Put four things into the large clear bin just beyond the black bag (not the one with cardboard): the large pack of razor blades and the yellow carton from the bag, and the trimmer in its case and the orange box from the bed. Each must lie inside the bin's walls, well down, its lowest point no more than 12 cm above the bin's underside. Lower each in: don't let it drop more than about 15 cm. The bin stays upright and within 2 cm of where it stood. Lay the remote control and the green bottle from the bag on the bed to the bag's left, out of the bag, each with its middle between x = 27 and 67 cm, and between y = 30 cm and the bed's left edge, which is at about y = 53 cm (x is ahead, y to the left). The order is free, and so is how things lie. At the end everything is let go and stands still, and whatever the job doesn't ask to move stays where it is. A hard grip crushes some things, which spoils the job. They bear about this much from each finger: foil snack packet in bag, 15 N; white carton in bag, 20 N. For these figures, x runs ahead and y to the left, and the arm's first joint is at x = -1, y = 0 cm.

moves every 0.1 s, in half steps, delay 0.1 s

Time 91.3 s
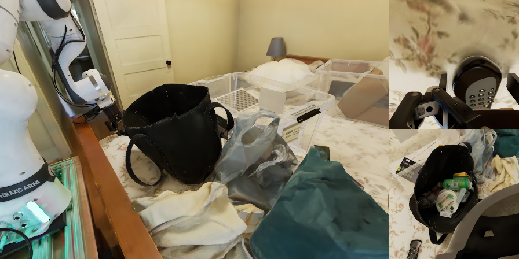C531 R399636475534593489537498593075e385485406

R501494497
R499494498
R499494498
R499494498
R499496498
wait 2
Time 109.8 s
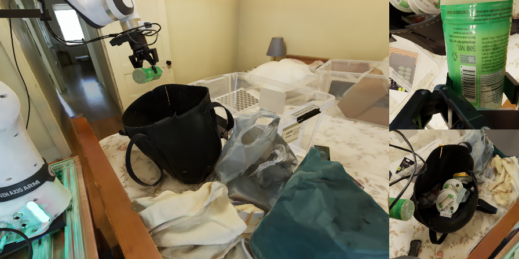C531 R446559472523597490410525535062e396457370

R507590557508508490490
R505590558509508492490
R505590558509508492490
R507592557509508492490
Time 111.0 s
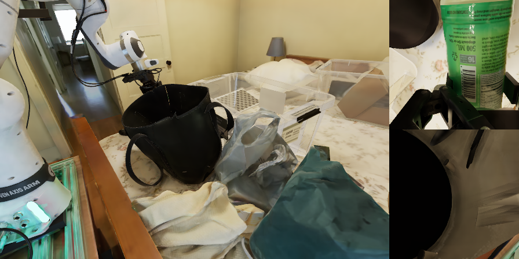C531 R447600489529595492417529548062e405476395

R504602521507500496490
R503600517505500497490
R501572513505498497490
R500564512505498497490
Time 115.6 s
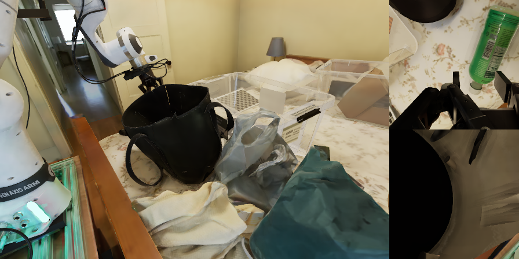C531 R448591491534594494407535515048e405473392

R510392463469446507500
R511394460469446507500
R513396459469446507500
R514402454472448508500
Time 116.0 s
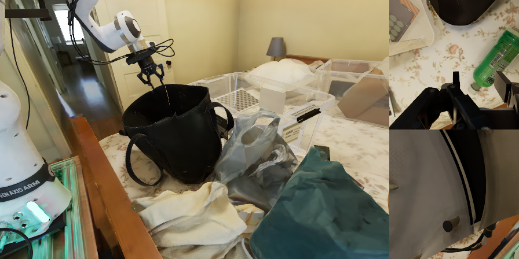C531 R451575487536593491407534485048e404467385

R513408449472448508500
R514418439470448509500
R514426431470446509500
R513436422471448511500
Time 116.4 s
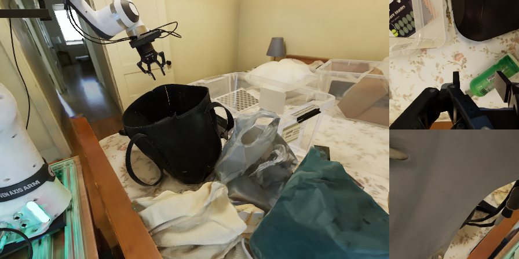C531 R456561480537592489414529458048e402462378

R513442414471448511500
R512450408473450510500
R511456404473452510500
R509462400475454509500
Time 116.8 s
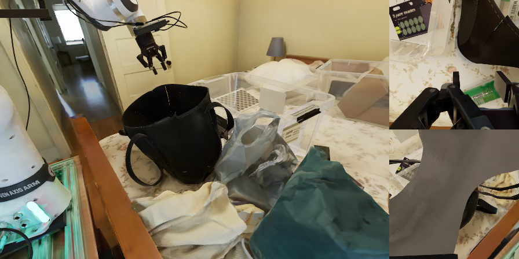C531 R460553469538592486427520435048e399457369

R509464400476454510500
R509466400476454510500
R510466402476454510500
R513470403476452510500
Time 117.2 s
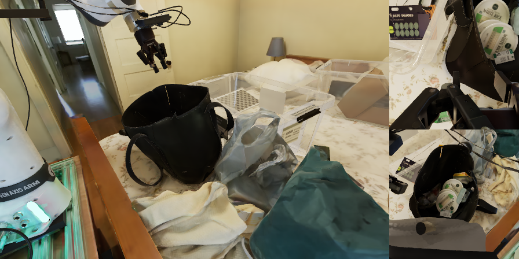C531 R463548455538591483443509418048e394453360

R513476403476452510500
R516486403475450509500
R518496407476448508500
R521510412475446506500
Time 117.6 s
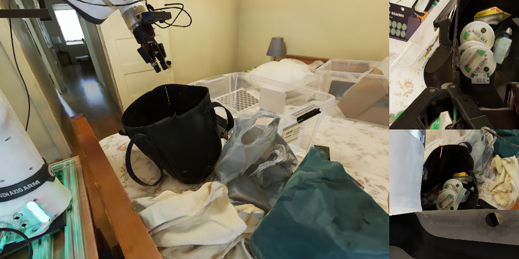C531 R466546440539590479463495407048e388451352

R524520417476446503500
R527532422474446500500
R529540428475446497500
R530550434475448497500
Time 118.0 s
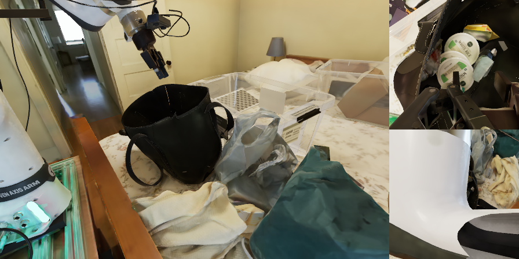C531 R470550427543587477486481403048e384450346

R529556440475450497500
R528558443475450497500
R530560446475452497500
R531560448473452498500
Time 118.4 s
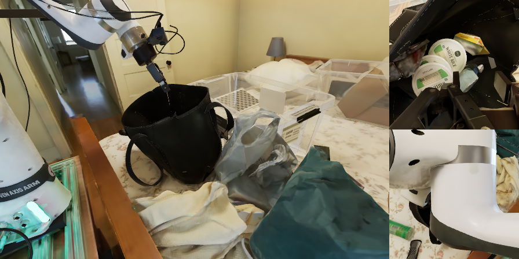C531 R474560416550583476508468406048e383450343

R531558448472454496500
R533560451473456498500
R534564456473460498500
R540570461475468501500
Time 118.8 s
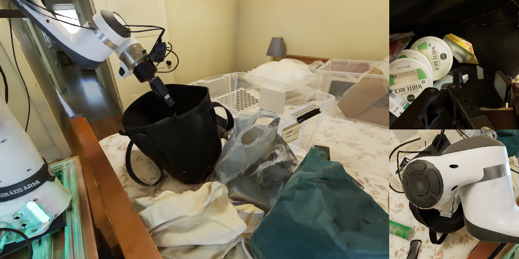C531 R477570406558578476526454415048e384450344

R544576468479474504500
R550580474483480503500
R556584480490490504500
R559588485495498503500
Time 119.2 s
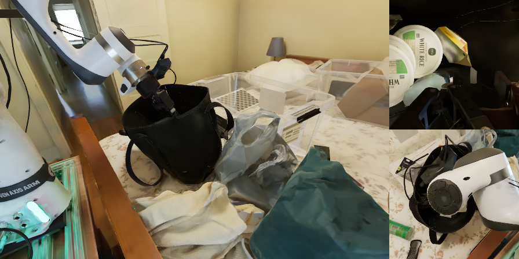C531 R481580398561575474537444426048e390450347

R562588490
R565584495499504503500
R563578499
R558570502500504504500
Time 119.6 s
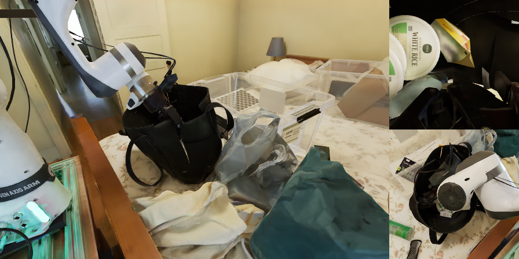C531 R486591393561574472537442427048e401453353

R553560505
R547552508
R544540506501502502500
R542534507
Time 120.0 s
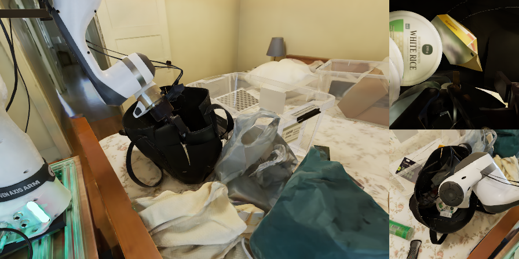C531 R490599391559575470537442427048e409456357

R540530508
R539528506503502501500
R539528506
R537528507
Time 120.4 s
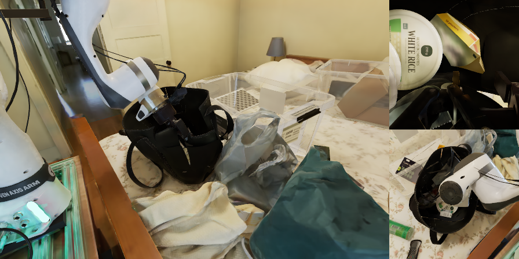C531 R492602390558575470536442427048e412457359

R535528507
R531524509
R529520508
R526514512
